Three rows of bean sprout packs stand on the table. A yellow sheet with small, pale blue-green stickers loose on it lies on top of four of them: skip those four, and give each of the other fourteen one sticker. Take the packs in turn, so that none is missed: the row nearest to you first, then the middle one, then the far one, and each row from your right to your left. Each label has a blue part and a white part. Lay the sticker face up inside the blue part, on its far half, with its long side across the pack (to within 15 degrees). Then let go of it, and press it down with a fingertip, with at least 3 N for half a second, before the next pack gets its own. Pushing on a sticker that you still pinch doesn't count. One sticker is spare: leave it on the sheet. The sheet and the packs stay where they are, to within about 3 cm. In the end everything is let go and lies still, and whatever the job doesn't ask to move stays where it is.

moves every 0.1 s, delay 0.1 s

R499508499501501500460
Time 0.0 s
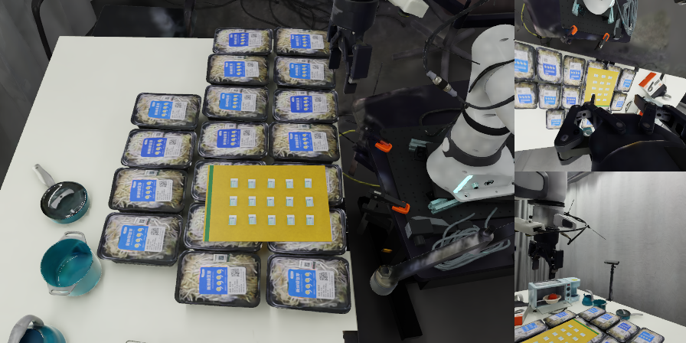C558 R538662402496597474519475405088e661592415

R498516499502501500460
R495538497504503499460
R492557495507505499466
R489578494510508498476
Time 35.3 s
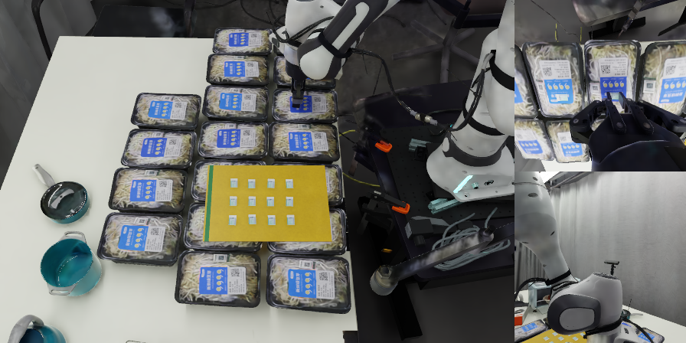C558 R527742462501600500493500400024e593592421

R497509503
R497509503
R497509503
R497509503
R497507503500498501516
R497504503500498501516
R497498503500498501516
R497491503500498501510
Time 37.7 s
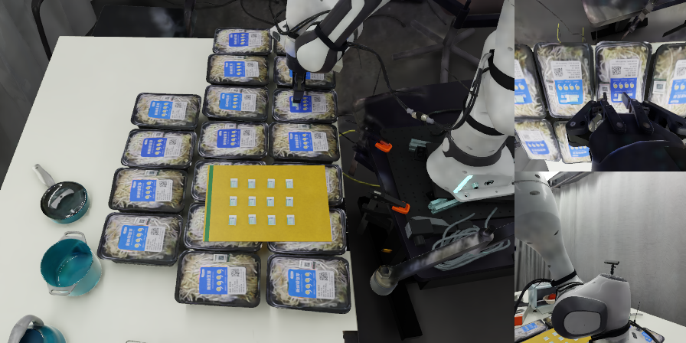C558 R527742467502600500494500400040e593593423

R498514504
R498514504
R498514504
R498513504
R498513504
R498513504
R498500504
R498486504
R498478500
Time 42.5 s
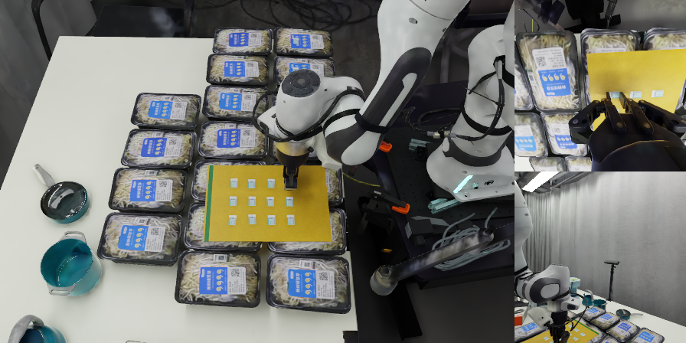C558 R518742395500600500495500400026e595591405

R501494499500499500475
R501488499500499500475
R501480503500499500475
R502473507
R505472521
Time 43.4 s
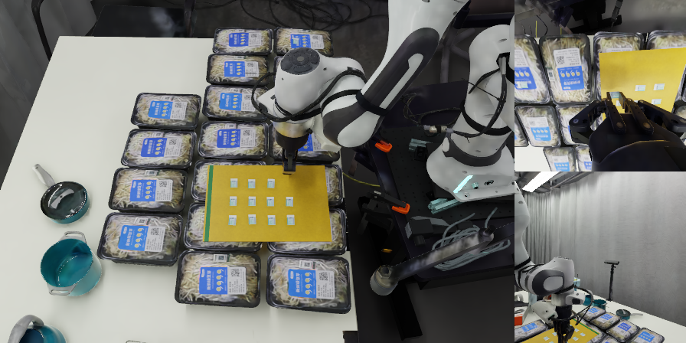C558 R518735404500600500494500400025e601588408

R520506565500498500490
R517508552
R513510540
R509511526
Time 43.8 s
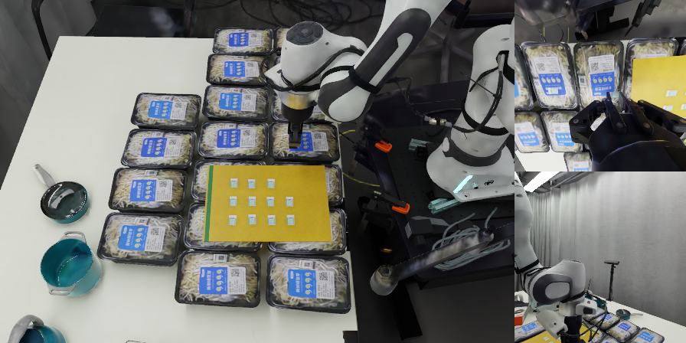C558 R523736424502600500493500400025e603588412

R505513516
R503513509
R502512505
R501511504
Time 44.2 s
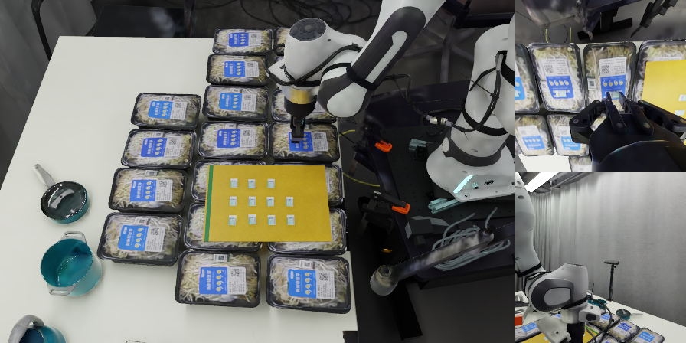C558 R524739428501600501494501400025e601589413

R501509503
R501508503
R500508503
R500509502
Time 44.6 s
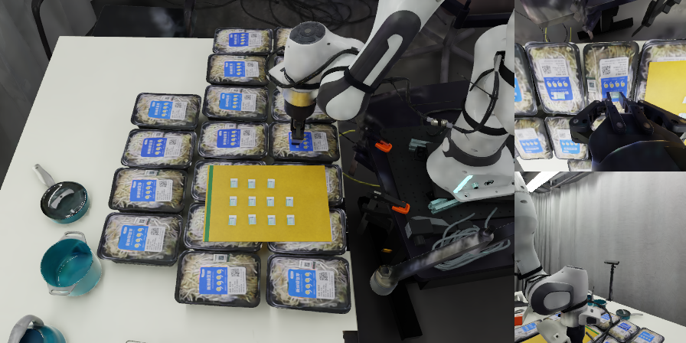C558 R524741428502600501494501400025e599589413

R500511502
R500511502
R500510502
R501510502
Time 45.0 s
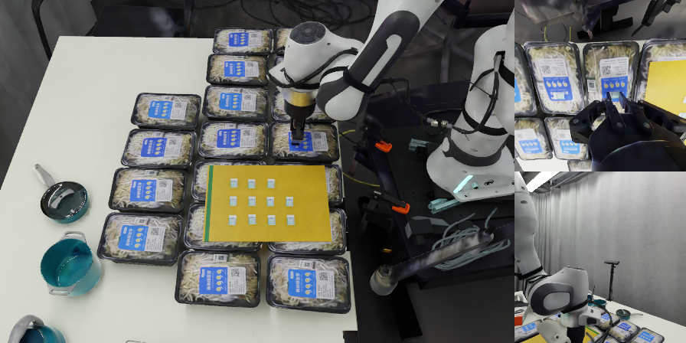C558 R524741428501600500494500400025e599589413

R501510502
R501510502
R501510502
R501510502
R501510502
R501507502500499501516
R501504502500499501516
R501497502500499501516
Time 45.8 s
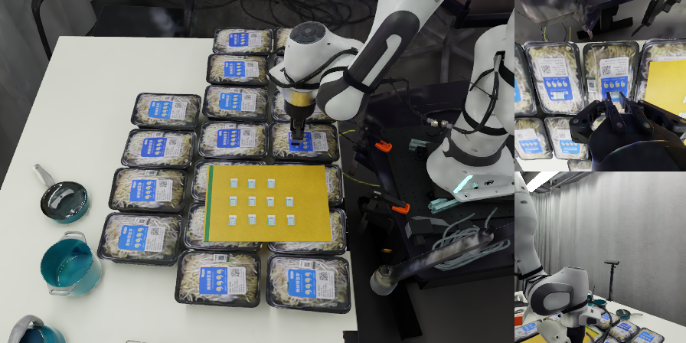C558 R524741428501600500494500400028e599589413

R501490502500499501510
R501486504
R502483506
R505485512
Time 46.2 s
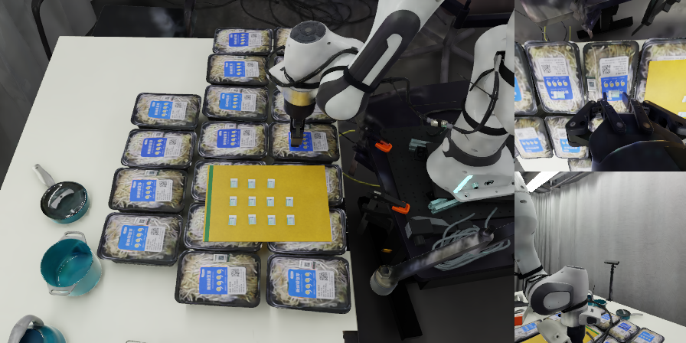C558 R524741428501600500494500400041e599589413

R507489518
R508496520
R509503521
R508506515
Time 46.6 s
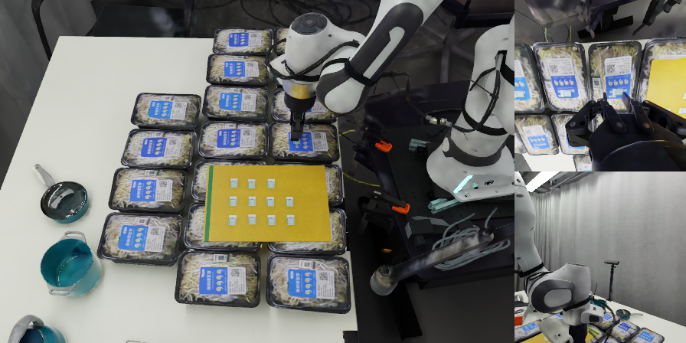C558 R524738432500600500493500400041e601588414

R507509510
R506510506
R504510504
R502510504
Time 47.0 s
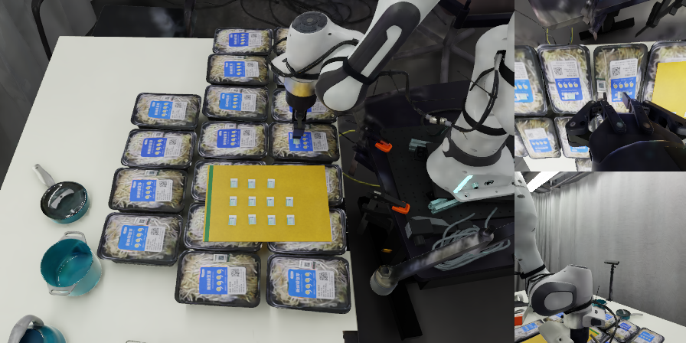C558 R525740434501600500493500400041e600589414

R501510504
R501512503
R501514503
R501514503
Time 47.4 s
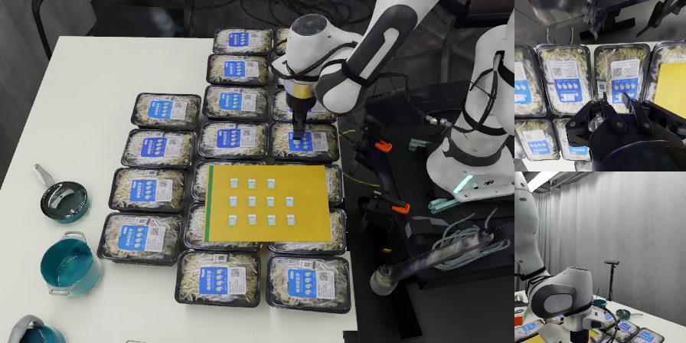C558 R526741434501600500494501400041e599589414

R501513503
R501513503
R501513503
R501513503
R501513503
R501513503
R501513503
R501500503
R501486503
R501478499
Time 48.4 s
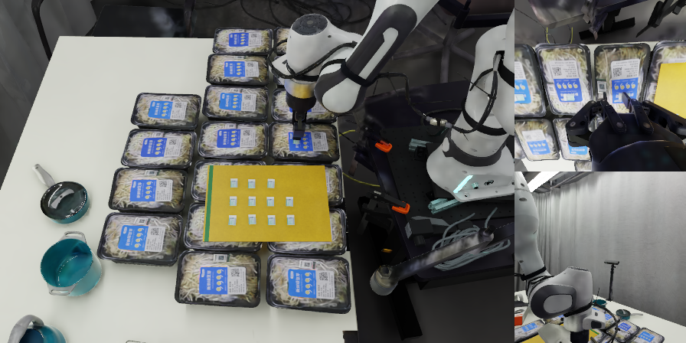C558 R525741434501600500494500400041e600589414

R501471495
R500472479500500500500
R498475465500501500500
R495484442500502500500
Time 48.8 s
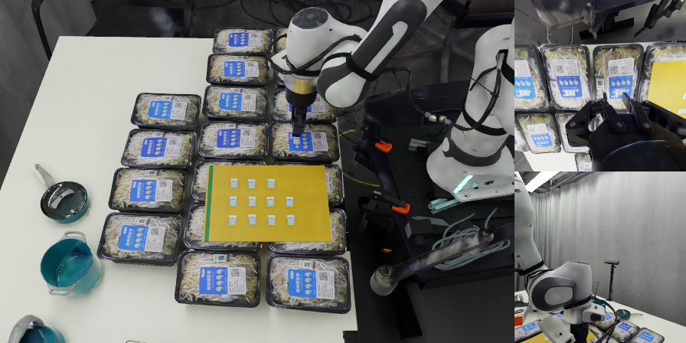C558 R524735432501600500494500400041e604588414

R493492425500503500500
R493500415500504500500
R493506412501504500500
R492511421501504500500
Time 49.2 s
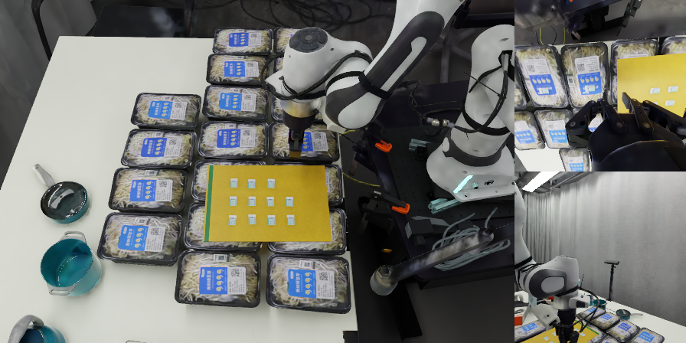C558 R522733410500600500490500400041e606587410

R489515431501503500500
R487518448
R487520460500502500500
R488520475
